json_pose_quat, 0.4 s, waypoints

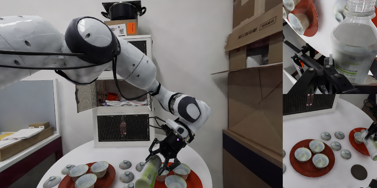R 478 -235 128, -43 61 -66, -6 -75 -66, 56. Camera 25 -382 459, 92 37 -6, 37 -93 -4
{"arm": {"position": [0.478, -0.235, 0.128], "rotation": [0.350, -0.910, -0.053, 0.218], "gripper": 0.056}}

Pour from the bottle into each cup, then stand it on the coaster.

{"arm": {"position": [0.481, -0.242, 0.120], "rotation": [0.340, -0.907, -0.043, 0.245], "gripper": 0.016}}
